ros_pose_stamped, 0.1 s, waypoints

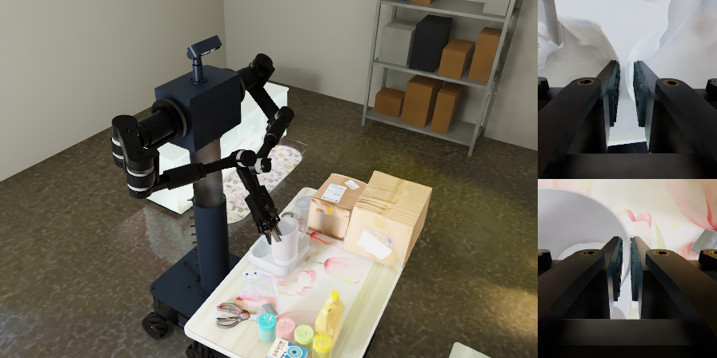R 477 -147 196, 49 5 -87, 10 -99 0, 6. L 369 -30 41, 35 -2 -94, -4 -100 1, 12. Camera 1215 -1298 1400, -46 68 -56, 83 56 0
right_pose: {position: {x: 0.4772, y: -0.1469, z: 0.1957}, orientation: {x: -0.965, y: -0.050, z: -0.257, w: 0.011}}
right_gripper: {position: 0.0063}
left_pose: {position: {x: 0.3692, y: -0.0300, z: 0.0410}, orientation: {x: 0.984, y: -0.017, z: 0.176, w: 0.008}}
left_gripper: {position: 0.0118}

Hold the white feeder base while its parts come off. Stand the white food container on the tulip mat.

right_pose: {position: {x: 0.4780, y: -0.1469, z: 0.2005}, orientation: {x: -0.965, y: -0.049, z: -0.258, w: 0.014}}
right_gripper: {position: 0.0000}
left_pose: {position: {x: 0.3691, y: -0.0293, z: 0.0405}, orientation: {x: 0.984, y: -0.018, z: 0.176, w: 0.003}}
left_gripper: {position: 0.0032}
